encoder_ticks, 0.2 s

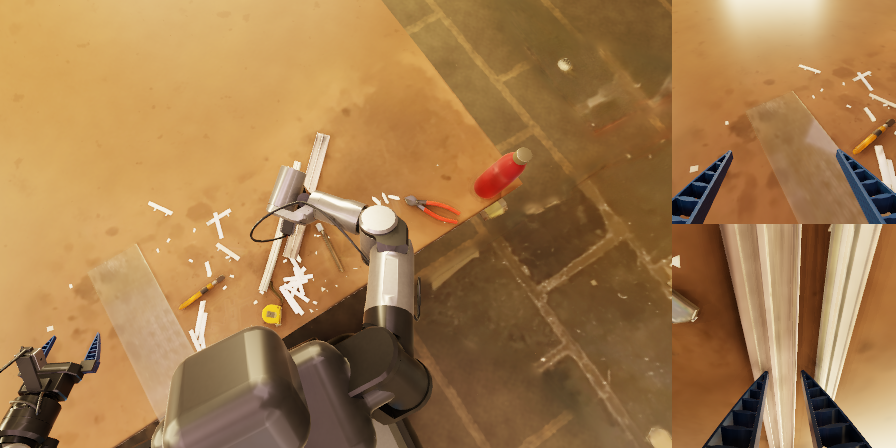R joints -59 -43 62 -70 127 -72 -6, 478 -240 19, 18 -15 -97, 64 77 0, 32. L joints 19 36 42 -117 -95 -69 -48, 336 411 208, 76 -31 -57, -37 -93 1, 101. Camera 114 -180 1164, 21 -10 -97, -44 -90 0
1374,1562,2755,1251,3494,1229,1985,32,2261,2454,2523,720,968,1259,1500,101

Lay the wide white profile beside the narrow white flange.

1370,1552,2752,1231,3489,1213,1990,33,2261,2454,2523,720,968,1259,1500,101
